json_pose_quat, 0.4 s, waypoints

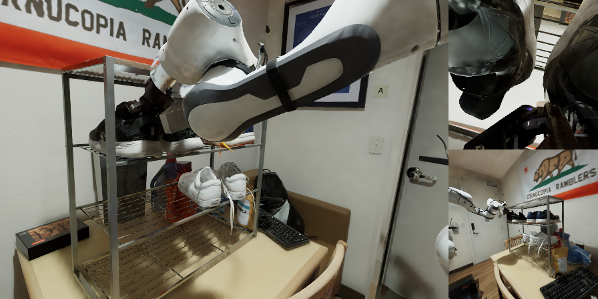R 713 176 514, 85 -17 -50, 5 97 -25, 10. Camera 191 497 541, 62 -77 -16, -77 -63 6
{"arm": {"position": [0.713, 0.176, 0.514], "rotation": [0.483, -0.041, 0.866, -0.124], "gripper": 0.010}}

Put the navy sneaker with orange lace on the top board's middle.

{"arm": {"rotation": [0.485, -0.037, 0.865, -0.125], "gripper": 0.026}}
